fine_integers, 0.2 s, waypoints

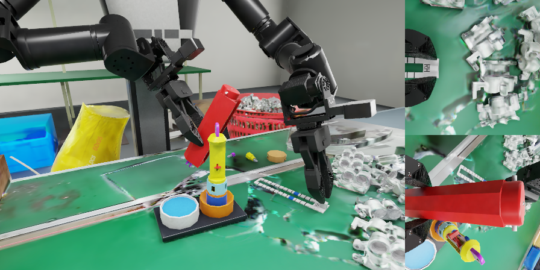R 312 26 139, 51 36 -78, 65 -75 8, 47. L 511 236 31, 32 11 -94, 33 -94 0, 27. Camera 835 -222 366, -85 39 -34, 42 91 -2
31169,2557,13912,-26354,-10289,-9541,4696,51058,23596,3082,-29941,-5145,-5299,2660

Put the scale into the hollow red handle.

31154,2579,13911,-26338,-10292,-9532,3106,51039,23620,2371,-29934,-5099,-5244,2615
